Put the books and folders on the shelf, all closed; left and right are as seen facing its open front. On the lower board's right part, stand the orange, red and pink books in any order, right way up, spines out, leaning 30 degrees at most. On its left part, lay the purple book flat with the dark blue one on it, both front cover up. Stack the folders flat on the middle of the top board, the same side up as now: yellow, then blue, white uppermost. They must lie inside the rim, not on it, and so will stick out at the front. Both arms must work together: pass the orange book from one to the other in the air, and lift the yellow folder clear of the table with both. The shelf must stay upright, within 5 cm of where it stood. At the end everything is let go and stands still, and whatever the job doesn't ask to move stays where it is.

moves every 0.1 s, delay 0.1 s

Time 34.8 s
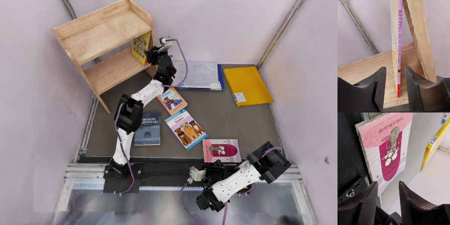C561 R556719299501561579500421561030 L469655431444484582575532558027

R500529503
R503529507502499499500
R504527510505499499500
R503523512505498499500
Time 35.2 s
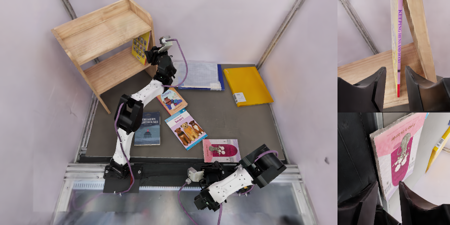C561 R555726299502562579501421562030 L469655431444484582575532558027

R502519515505498500500
R503516517504499500500
R503513519503498500500
R503511519503498499500
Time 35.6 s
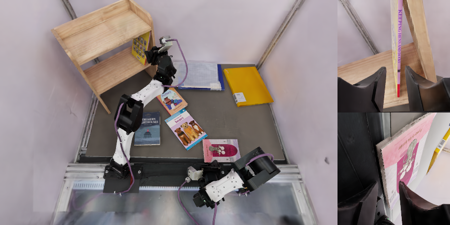C561 R556731302502559581501419559030 L469655431444484582575532558027

R503513518
R501511516
R501510515
R501508513
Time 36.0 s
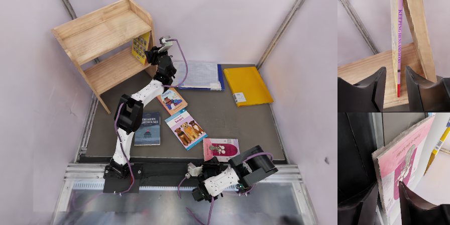C561 R556733308503557582501418557029 L469655431444484582575532558027

R501506511
R501506508499498501494
R501506506499498501494
R502507503500498501484
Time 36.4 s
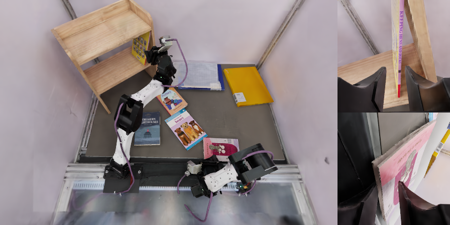C561 R556734310503558582501418558028 L469654431444484582575532558027

R504507502501498500488
R505507501501498500479
R505508501501499499481
R505506501501499499482
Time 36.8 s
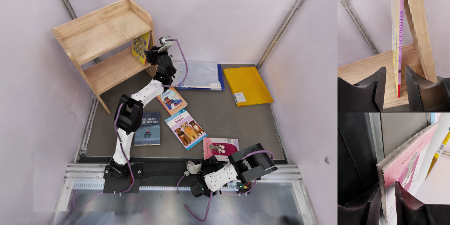C561 R555735310502558581501419558019 L469654431444484582575532558027

R505504501501499499482
R505500501
R505496501
R506493501504499499490
R506489501508499499490
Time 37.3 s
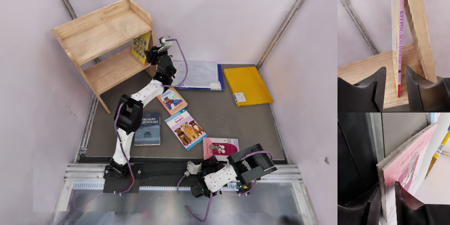C561 R555735310501558582501418558018 L469654431444484582575532558027

R505482501514499499490
R505478501518500498490
R504469502521500498484
R500500500500500500487
